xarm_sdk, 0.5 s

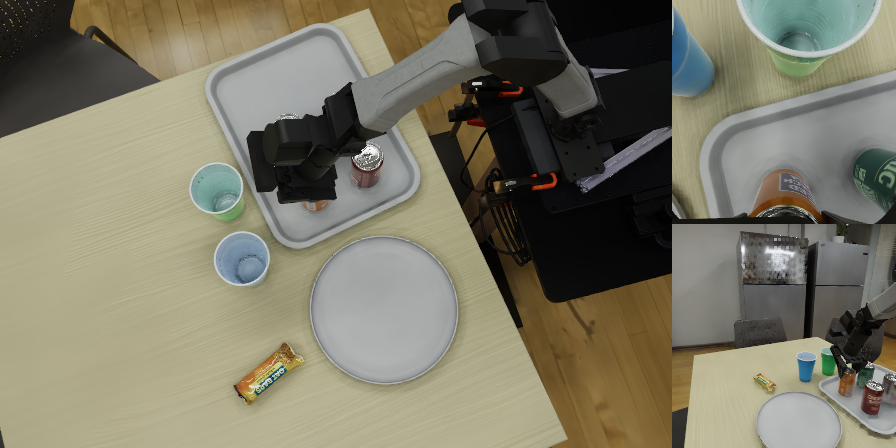R 454 -18 90, 43 -1 -90, -4 -100 -1, 54. Camera 490 322 1104, -6 -25 -97, -97 25 -1
arm.set_servo_cartesian([453.7, -18.5, 89.7, -179.6, -25.3, -2.4])
arm.set_gripper_position(616)

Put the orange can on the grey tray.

arm.set_servo_cartesian([453.3, -18.7, 89.3, -179.7, -25.2, -2.4])
arm.set_gripper_position(849)
